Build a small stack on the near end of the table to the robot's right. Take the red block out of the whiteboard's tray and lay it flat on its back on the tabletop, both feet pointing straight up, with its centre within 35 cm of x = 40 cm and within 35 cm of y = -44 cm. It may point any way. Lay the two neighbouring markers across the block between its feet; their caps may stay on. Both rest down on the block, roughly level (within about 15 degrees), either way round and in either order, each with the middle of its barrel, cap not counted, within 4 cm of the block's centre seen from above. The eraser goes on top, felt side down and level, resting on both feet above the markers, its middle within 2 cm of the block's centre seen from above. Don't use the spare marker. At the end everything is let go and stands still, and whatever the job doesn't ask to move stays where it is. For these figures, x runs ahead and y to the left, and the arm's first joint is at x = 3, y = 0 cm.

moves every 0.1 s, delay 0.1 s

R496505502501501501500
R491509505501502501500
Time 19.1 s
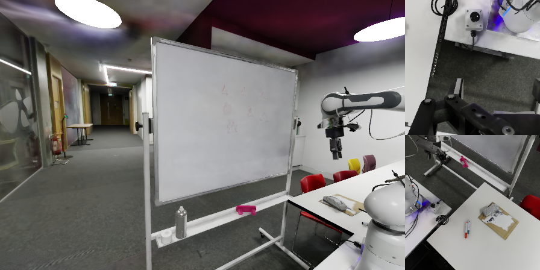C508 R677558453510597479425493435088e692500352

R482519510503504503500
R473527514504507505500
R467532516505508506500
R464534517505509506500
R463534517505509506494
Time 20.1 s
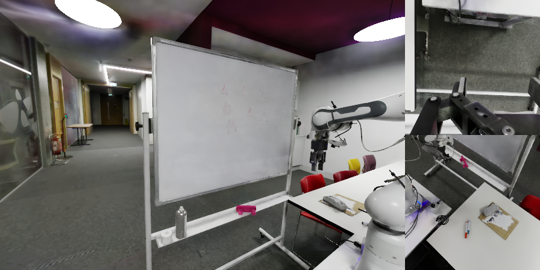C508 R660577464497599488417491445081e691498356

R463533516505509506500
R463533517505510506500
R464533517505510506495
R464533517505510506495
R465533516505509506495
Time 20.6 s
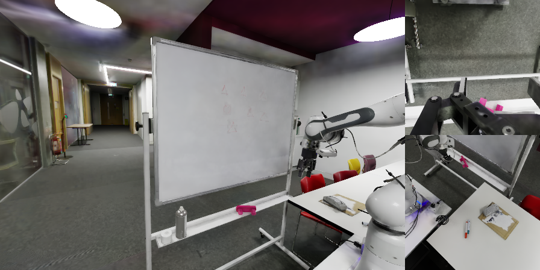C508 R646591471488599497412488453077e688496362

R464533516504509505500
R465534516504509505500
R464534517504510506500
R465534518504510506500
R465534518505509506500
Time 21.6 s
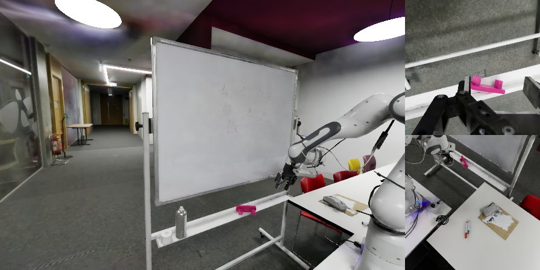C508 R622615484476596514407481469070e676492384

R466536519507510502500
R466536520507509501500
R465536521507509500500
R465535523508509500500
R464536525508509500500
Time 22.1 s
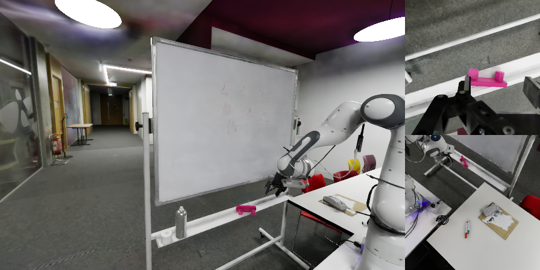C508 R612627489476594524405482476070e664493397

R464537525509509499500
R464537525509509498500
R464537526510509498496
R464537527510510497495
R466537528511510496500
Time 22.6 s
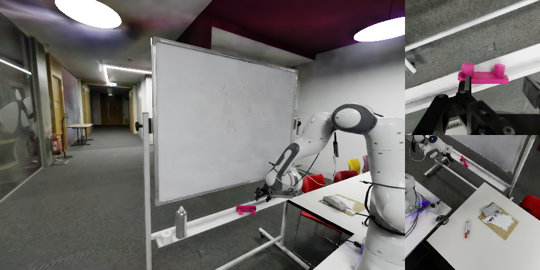C508 R600639495480591537403486483069e646500409

R465536529512510495500
R465536530513509495500
R466534530513509495500
R475526526511507496500
R478522525511506497500
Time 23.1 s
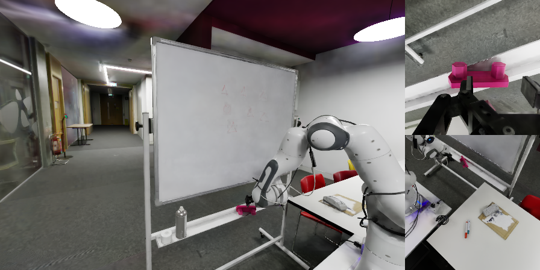C508 R587653501491586549400494493065e619516408

R481518523510506497500
R483515522509506498500
R483514519507505498500
R487511513505503499500
R489509512503503499500
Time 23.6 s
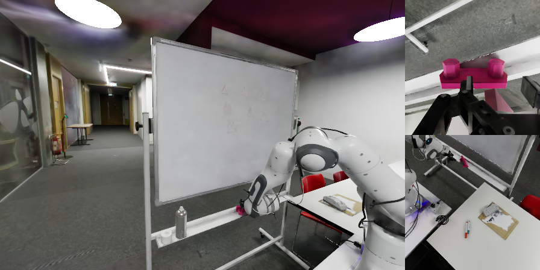C508 R581660507497581558400498497065e605531402

R491508511503503500500
R491506510502504500500
R491507508502504500500
R490507507502503500500
R490508507502503500500
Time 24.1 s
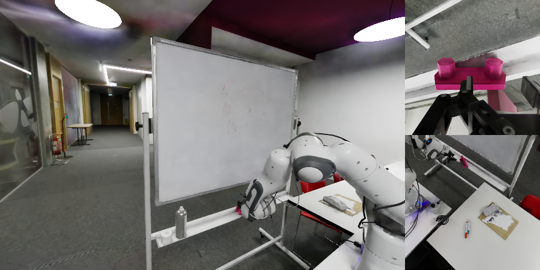C508 R579662509499579561400500499065e600538398

R492507506502503500500
R494505506501503500500
R496503505
R497502504
R498501503
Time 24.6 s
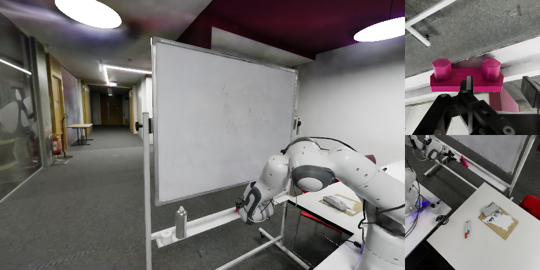C508 R577664510501578563400501500065e597543395

R498500503
R498500502
R498500501
hold
hold
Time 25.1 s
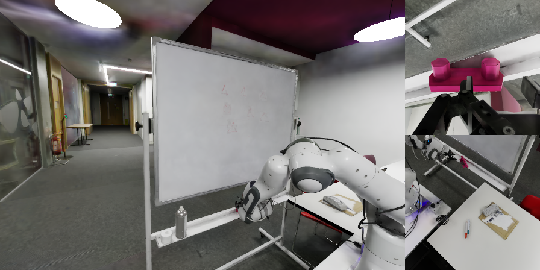C508 R576664511501578563400500502065e597544395

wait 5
R499503505501498500500
R499506511502497500500
R499508516503495500500
R498509519504494500500
R498517524503494499500
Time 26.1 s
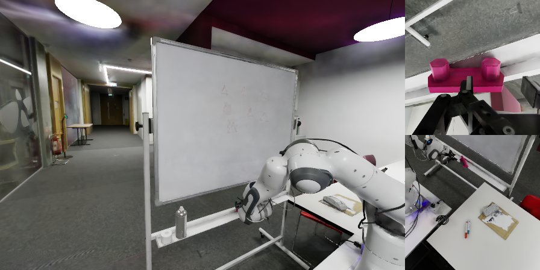C508 R576666513501577564400499502065e597545397

R497523528502495499500
R495530532502496499500
R494534535502496500500
R494533532502496500500
R494530529502496500500
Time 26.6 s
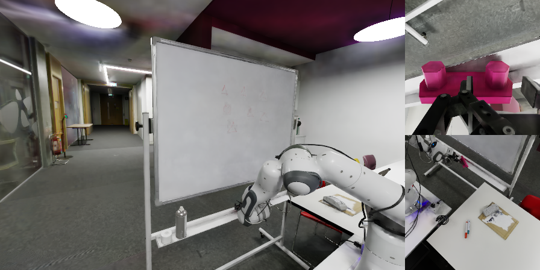C508 R577674521500577564400500501065e596553406

R493521522502496500500
R492514516502497501500
R492508510501497501500
R492504506501497501500
R494502504501497501460
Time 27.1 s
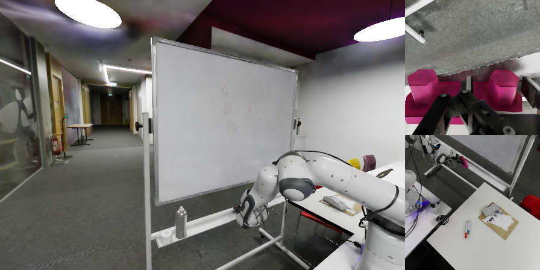C508 R577681528500576565400501499065e596561411

R495501503500498501460
R496501503500498501460
R497501503500498501460
R498500502500498501460
R499500501500499500463
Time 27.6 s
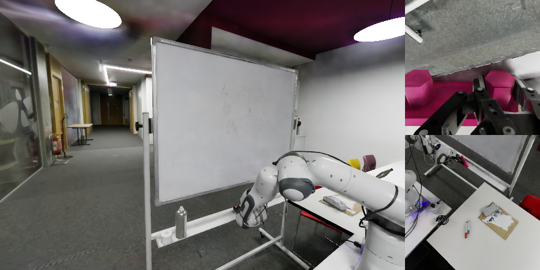C508 R576682528499576566400500498036e597561412

R499500501500499500464
R499500501500499500464
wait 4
R502491496498498497490
R505481491496497495490
R514464481492495489490
R522446472489493484490
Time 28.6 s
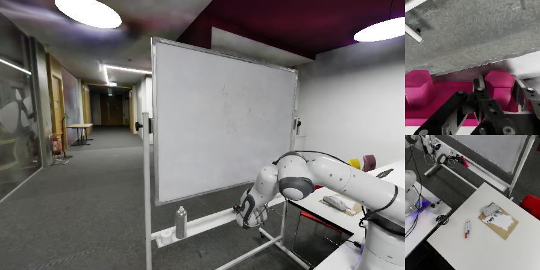C508 R576681528499576565400502496036e597560412

R532443466486493482490
R539448462485493482490
R548462463484493482490
R555472467485493482490
R558479471485494482490
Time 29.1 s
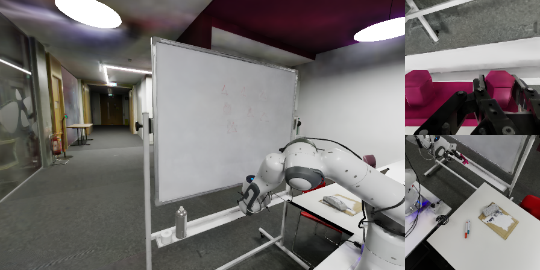C508 R585665523510583555403521486036e598545403

R558482474486494483490
R556483475486493483490
R554483476486493484490
R552482476485493484490
R551482476485493485490
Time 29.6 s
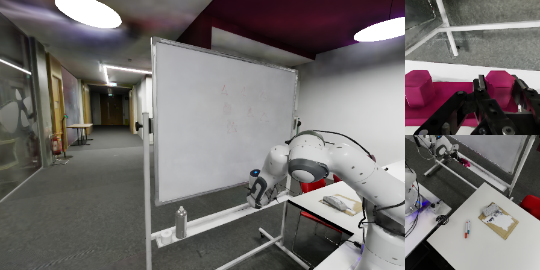C508 R605661519525586544412540474036e601537402

R550481476485493486490
R550482476485493486490
R550482476485493487490
R550482476485493487490
R550482476484493487490
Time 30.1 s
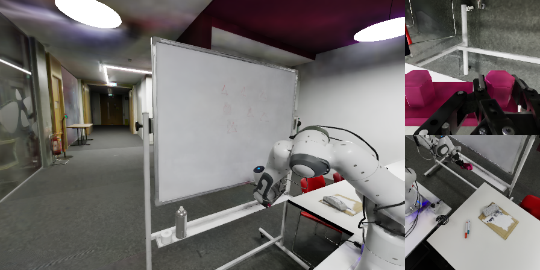C508 R624657515539586534424551459036e604533402

R549482477484494488490
R548482477484494488490
R548483478484494489490
R548483478484494489490
R549484479483494489490
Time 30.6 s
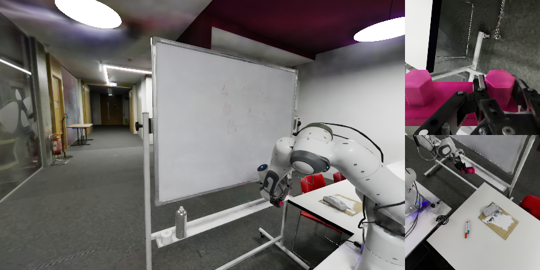C508 R642653511552582524439555443036e606530403

R549484480483494490490
R548484480483494490490
R548484480483495490490
R547484480484495490490
R547484480484495490490
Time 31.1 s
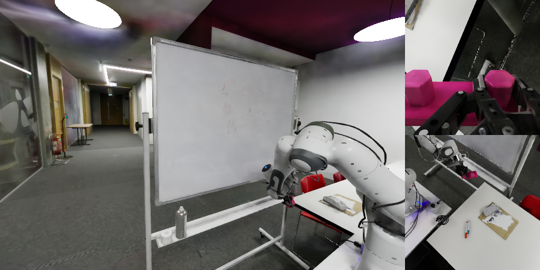C508 R661649507564575514454552428036e607529406

R547484481484495490490
R548484481484495489490
R549484482484495489490
R550484483485495488490
R550485485485494488490
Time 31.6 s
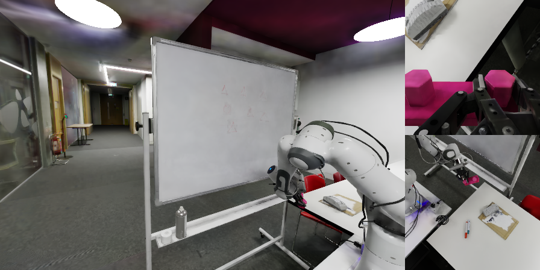C508 R678646503574567507468543416036e609529409

R551487486485494487490
R551489486485494486490
R552493488485494486490
R552495489485494485490
R551501492486493486490
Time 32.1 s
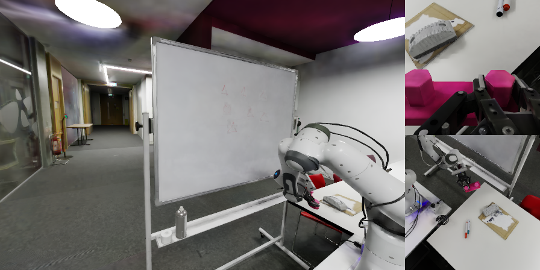C508 R697643499583555501482529406036e608533414

R550506494486493486490
R548512495486492486490
R546515497487493486490
R532510500491495490490
R526511503493495491490
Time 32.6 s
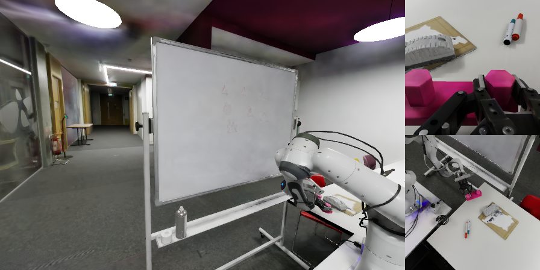C508 R714648496591541500494513401036e606545422

R521510506494496492490
R519510506494496493490
R517507506496497494490
R515505506497498495490
R513502506497498495490
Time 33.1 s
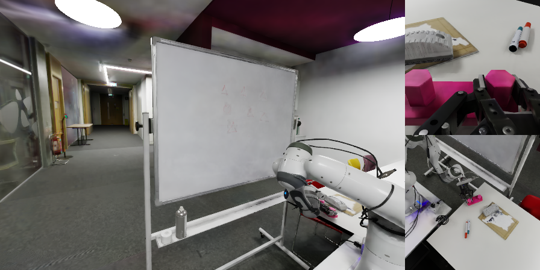C508 R722655497594534502500505400036e605556427

R510501505498499496490
R509500505498499496490
R508500504499499497490
R508500504499499497490
R509500504499499497490
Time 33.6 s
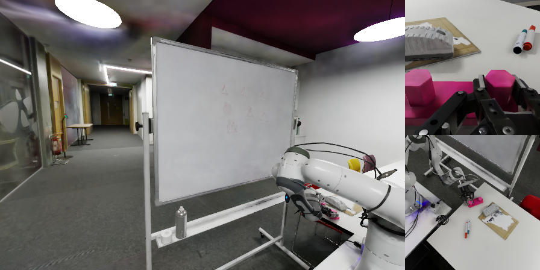C508 R725658497595530503503500400036e606562429

R507499503
R505499503
R503498502
R502498502
R501498502
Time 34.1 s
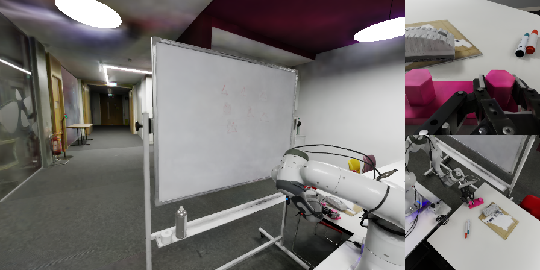C508 R727658498596528504504499400036e605564429

R501498502
R501498502
R501498501
R501498501
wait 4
R500501500
R499504500
R499505500501501500524
R499505500501501500524
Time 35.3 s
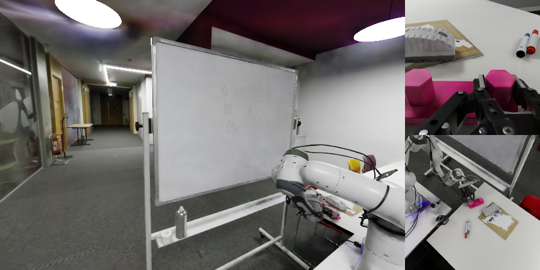C508 R727658498596528503504499400036e606564430

R499505500501501500524
R500503500501501500517
R500501499501501499508
hold
R497488498502502504500
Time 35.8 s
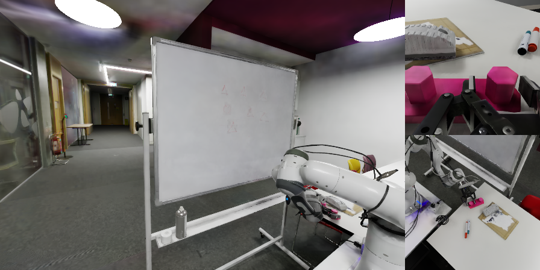C508 R727659499596529503503499400060e607564431

R496476498502503509500
R494459497504505517500
R493446493504507524500
R499450484503509530500
R503462476502509534500
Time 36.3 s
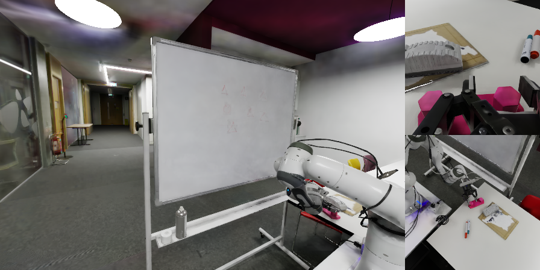C508 R728648502593536502500506400060e610553431

R511482469502509536500
R517496467502508536500
R521504468503507536500
R521506471504506535500
R520505474505505535500
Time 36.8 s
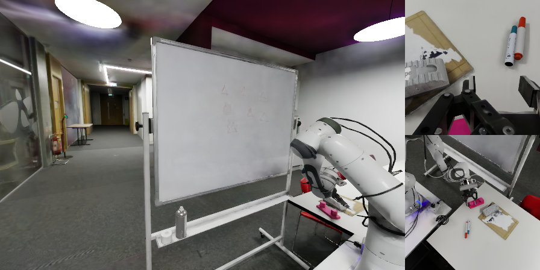C508 R736640495577563494485509401060e629525433

R517504476505504535500
R514506478506504535500
R512505481508504535500
R513505484509504534500
R516504487509504532500
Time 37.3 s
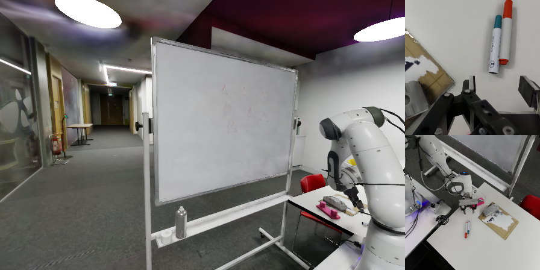C508 R751644484544589491469505405060e666507430

R516507488508503528500
R513511489506502524500
R508514491504500520500
R499512496502498513500
R496514498501497510500
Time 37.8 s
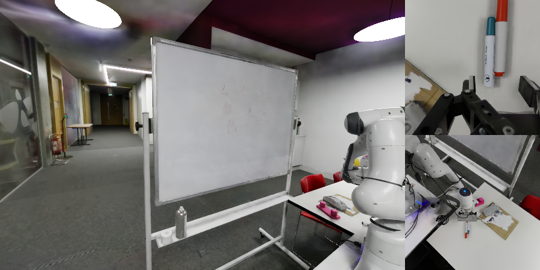C508 R761646478514599498460504409060e688504423

R494517499500497508500
R495519498500498508500
R498519496499498507500
R499518496499498506500
R499517496499498506500
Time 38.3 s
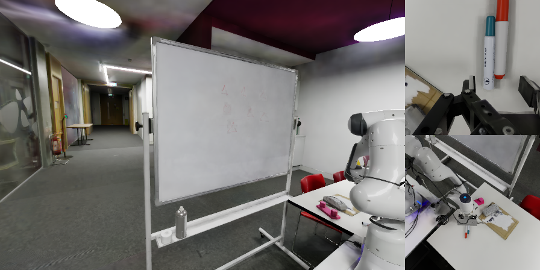C508 R763649477506600500458503409060e692505424

R498516497500497506500
R497516497500497506500
R496513498500497505500
R495511498499497504500
R493509500499497503500
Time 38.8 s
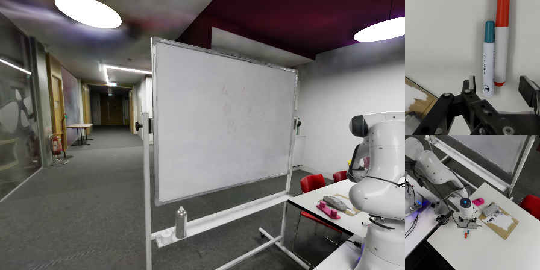C508 R765652476502600500457501410060e696507425

R492508500500497503500
R491508500500497503500
R492508499500497503500
R494507498499497502500
R496505499
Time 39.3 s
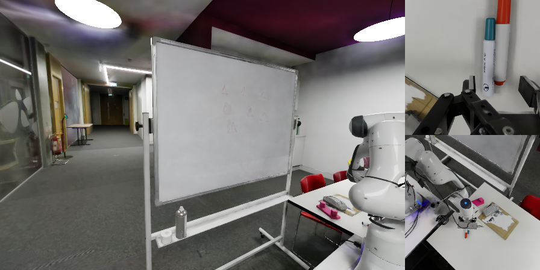C508 R764654476500600500458500409060e696508426

R498502500
hold
hold
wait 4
R501509500
R503518501
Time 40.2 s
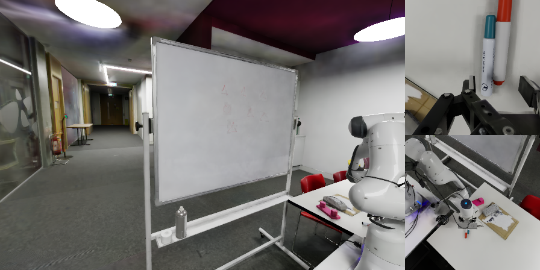C508 R763655476499600500460500408060e696509427

R503526501
R504532502
R506530502
R507526501
R508517501
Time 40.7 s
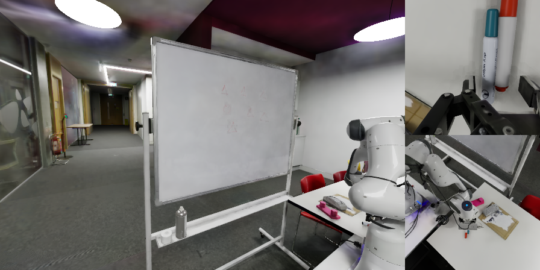C508 R762663476498600499460498409060e698512431

R508509502
R507503502502501498460
R506501502502501498460
R505501501502500498460
R504502499501500499460
